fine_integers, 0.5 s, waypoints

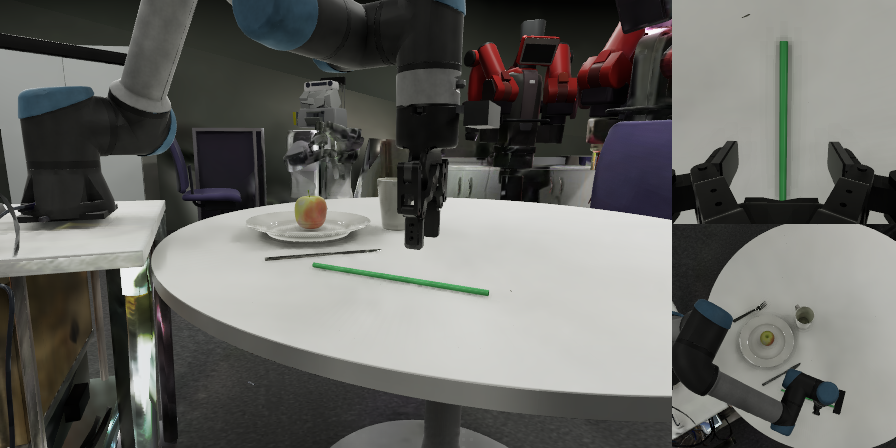R 505 -440 71, 1 0 -100, -73 -68 -1, 65. Camera 237 -889 180, 31 93 -19, 95 -32 0
50471,-43950,7083,-28771,12517,-99,6485

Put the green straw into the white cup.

50493,-43873,2136,-28748,12514,-76,6482
